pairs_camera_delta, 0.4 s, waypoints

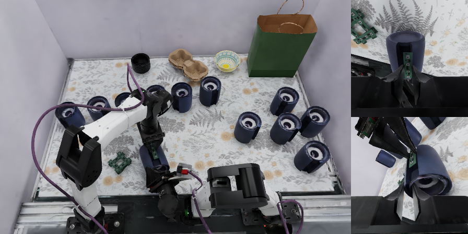R -86 185 912, -33 -77 55, 67 22 71, 16. L -84 109 935, -7 50 86, 94 -26 22, 16. Camera 952, -3 -54 -84

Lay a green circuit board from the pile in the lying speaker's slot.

R: rotation rx=+0.0 ry=+0.4 rz=+0.7 grip=-16 | L: position x=-3 y=+0 z=-1 rotation rx=-0.4 ry=-0.4 rz=+0.3 grip=-16
